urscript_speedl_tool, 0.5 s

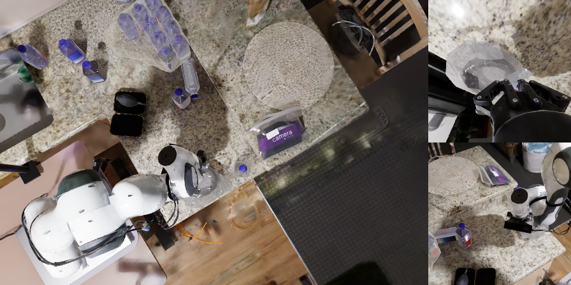R -40 1500 48, 34 94 -10, 26 1 96, 22. Camera 1570, 0 99 11, 100 0 0

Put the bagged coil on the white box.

speedl(in_tool([0.001, 0.000, -0.001, 0.00, -0.01, 0.00]), a=5)
rq_move(138)
